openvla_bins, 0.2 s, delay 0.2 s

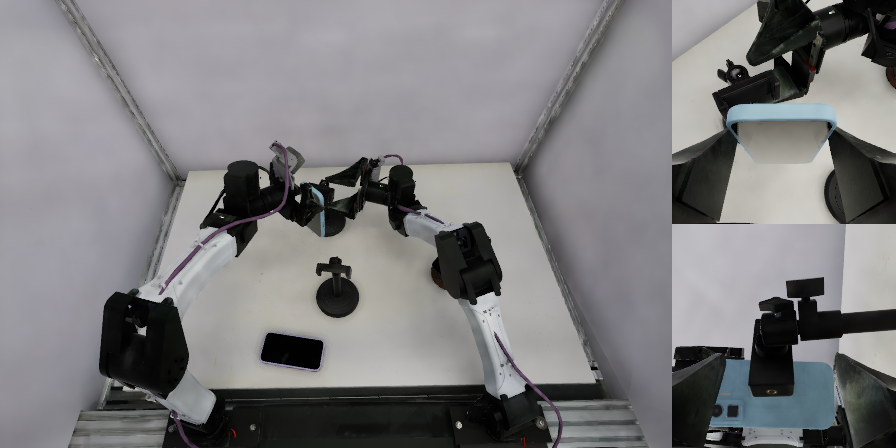R -12 -86 956, -95 -25 20, -1 65 76, 91. L -63 -64 849, 71 -36 61, 69 54 -48, 76. Camera 904, -2 -57 -82

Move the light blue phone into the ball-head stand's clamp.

126 128 126 129 128 130 255 128 128 128 128 128 128 99
